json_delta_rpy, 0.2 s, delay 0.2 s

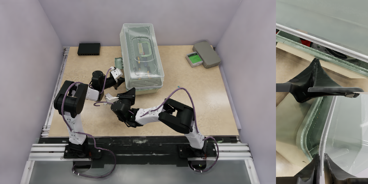R 314 41 136, 99 -1 -17, 16 -11 98, 5. L 419 94 86, 53 -83 -19, -85 -52 -9, 0. Camera -161 15 972, 48 -1 -88, -1 -100 0

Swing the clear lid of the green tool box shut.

{"right": {"position": {"x": -0.4, "y": 0.1, "z": -0.1}, "grip": 0.00}}
